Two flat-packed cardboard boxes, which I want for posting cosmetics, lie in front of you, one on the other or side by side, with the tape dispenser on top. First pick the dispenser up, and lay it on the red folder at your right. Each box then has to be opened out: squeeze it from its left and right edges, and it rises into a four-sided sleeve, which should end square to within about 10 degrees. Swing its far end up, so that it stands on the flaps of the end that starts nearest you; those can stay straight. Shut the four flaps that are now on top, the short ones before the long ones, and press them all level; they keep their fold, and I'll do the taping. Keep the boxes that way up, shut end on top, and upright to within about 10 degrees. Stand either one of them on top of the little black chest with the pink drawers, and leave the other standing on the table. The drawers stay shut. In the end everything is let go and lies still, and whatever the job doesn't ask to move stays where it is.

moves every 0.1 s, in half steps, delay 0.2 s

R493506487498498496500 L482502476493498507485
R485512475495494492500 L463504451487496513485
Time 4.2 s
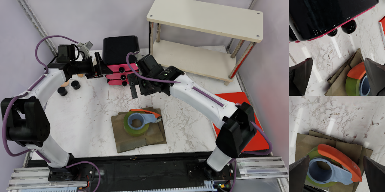C560 R488669350462579548590519540086 L446670378569553550571436470086

R480516464495492488500 L449504429480494518489
R476520458495490486493 L435498416480494522485
R476518460495492486493 L429494413480492524485
R479514466497494486495 L429502409478494524489
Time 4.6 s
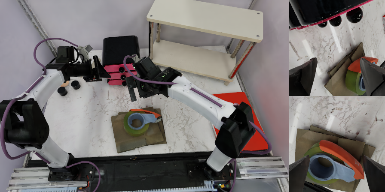C560 R486671346462581545589518543085 L443672373566560546574437476070

R479510468497496486500 L430508404474494525484
R479506470499496486500 L430512404474494525485
R477502470499496486500 L430512404472494525489
R479502470499496486493 L432510402472496525485
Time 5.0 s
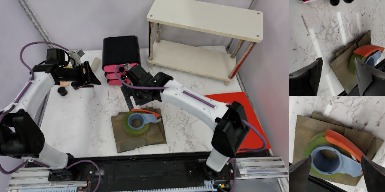C560 R482675339466586538587513548080 L434671362557570543581443485049

R479504470499496486493 L432510400472496525485
R479506470499496486495 L432508400472496525489
R481506468499496486500 L434508398472496525484
R479506468499498486500 L434506398472496525485
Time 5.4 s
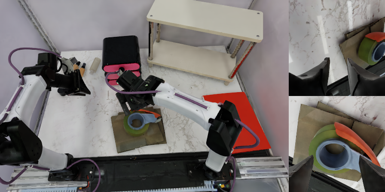C560 R479678333469589534585509552073 L425672350547581536587451495030

R481504472499498488500 L438508402474496523489
R486500481501500490500 L452506422478498516500
R491498487501500492493 L459506430479500514485
R491496489501502492493 L466504439481500512485
